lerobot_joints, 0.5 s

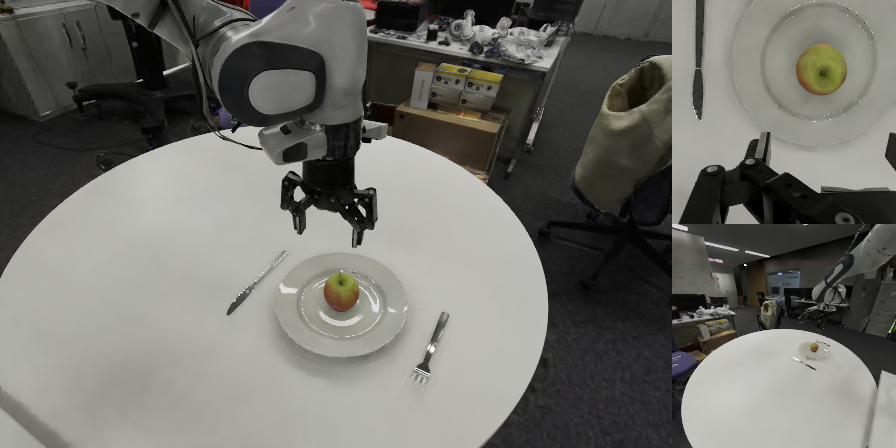R joints 17 22 -41 -114 19 131 135, 561 -219 202, 0 0 -100, 18 -98 0, 88. Camera 156 -454 610, 68 37 -63, 49 -87 2
{"j1.pos": 17.2, "j2.pos": 22.4, "j3.pos": -40.9, "j4.pos": -114.4, "j5.pos": 19.4, "j6.pos": 130.6, "j7.pos": 135.4, "grip.pos": 100}

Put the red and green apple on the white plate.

{"done": true}
